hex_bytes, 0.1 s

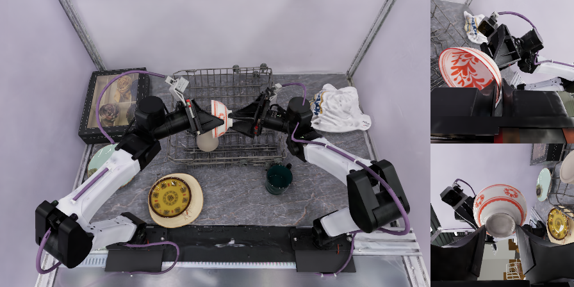R 31 667 466, -94 1 34, 1 100 -1, 51. L -14 627 437, 88 10 46, 39 -70 -59, 6. Camera 950, -3 87 50, 100 4 0

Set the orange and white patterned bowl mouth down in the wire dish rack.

800800800800800800E3D80080080080080080097C
